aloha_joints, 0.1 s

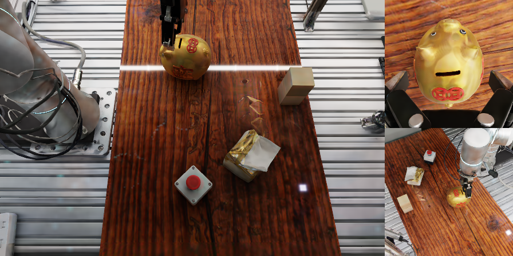R joints 31 2 19 143 0 51 -116, 307 200 141, 0 0 -100, 24 97 0, 93. Camera 361 -312 725, -1 37 -93, 100 1 -1
[0.537, 0.037, 0.337, 2.493, 0.006, 0.884, -2.022, 0.99]

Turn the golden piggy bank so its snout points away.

[0.538, -0.011, 0.336, 2.511, -0.023, 0.945, -2.002, 1.00]
